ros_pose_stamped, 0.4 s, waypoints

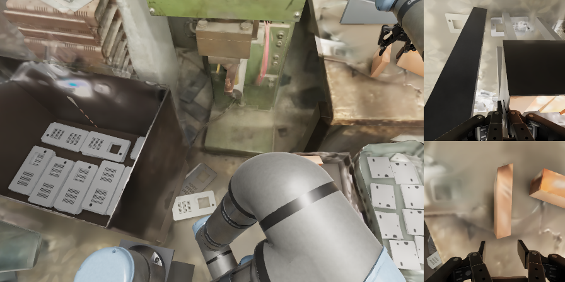R 822 -395 107, 0 0 -100, -17 -99 0, 52. L 95 -191 -98, 11 -64 -76, 99 17 0, 6. Camera 60 57 762, 45 14 -88, 18 -98 -7
right_pose: {position: {x: 0.8217, y: -0.3950, z: 0.1074}, orientation: {x: -0.996, y: 0.086, z: 0.000, w: 0.000}}
right_gripper: {position: 0.0522}
left_pose: {position: {x: 0.0946, y: -0.1908, z: -0.0982}, orientation: {x: 0.606, y: 0.717, z: -0.223, w: 0.262}}
left_gripper: {position: 0.0057}

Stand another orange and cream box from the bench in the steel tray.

right_pose: {position: {x: 0.8327, y: -0.4003, z: 0.0973}, orientation: {x: -0.994, y: 0.108, z: 0.000, w: 0.000}}
right_gripper: {position: 0.0526}
left_pose: {position: {x: 0.0943, y: -0.1909, z: -0.0982}, orientation: {x: 0.606, y: 0.717, z: -0.223, w: 0.262}}
left_gripper: {position: 0.0000}
